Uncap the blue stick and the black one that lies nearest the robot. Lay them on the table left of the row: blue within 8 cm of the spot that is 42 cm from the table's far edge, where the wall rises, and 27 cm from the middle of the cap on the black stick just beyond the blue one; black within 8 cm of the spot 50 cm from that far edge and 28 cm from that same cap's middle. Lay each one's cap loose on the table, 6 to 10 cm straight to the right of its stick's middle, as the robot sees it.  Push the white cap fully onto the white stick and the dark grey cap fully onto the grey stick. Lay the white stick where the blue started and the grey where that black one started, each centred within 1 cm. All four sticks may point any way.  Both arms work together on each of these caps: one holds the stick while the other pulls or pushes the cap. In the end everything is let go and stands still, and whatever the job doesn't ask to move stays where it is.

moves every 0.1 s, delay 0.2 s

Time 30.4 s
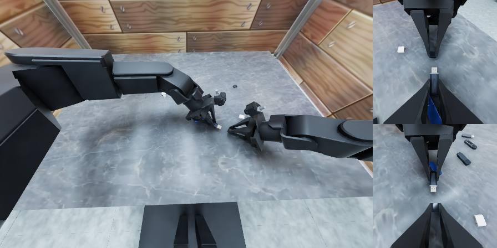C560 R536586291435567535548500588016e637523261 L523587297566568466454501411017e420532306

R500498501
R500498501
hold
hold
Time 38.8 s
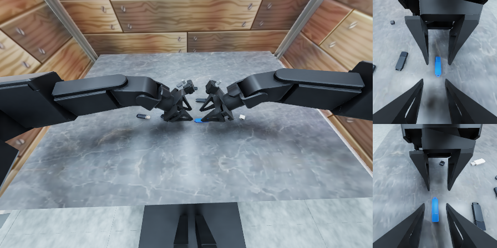C560 R511582304425566496495501600044e619530286 L502583306573569505506500400044e393537287

R511501507501500499500 L513494499
R509501505 L511495501
R508501506502500500500 L511496501
R509501505502499500500 L510497501502499499500
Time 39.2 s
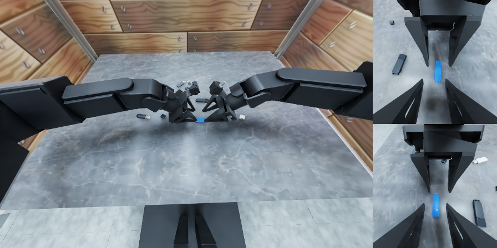C560 R514583304425566493492501600044e620530285 L506584306573568506509499400044e395541288

R509501506 L510497503
R507501507 L508495500
R505500505 L505494500
R504499504 L503494502
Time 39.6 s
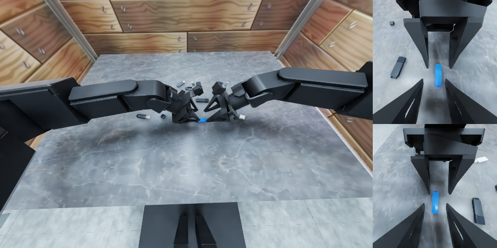C560 R516583305425566492490500600044e621529284 L509585306573568507510500401044e397542290

R504499504 L502494502
R503499504 L502494502
R503499504 L503494502
R503500503 L502495501
R502500502 L502496501
L502497501
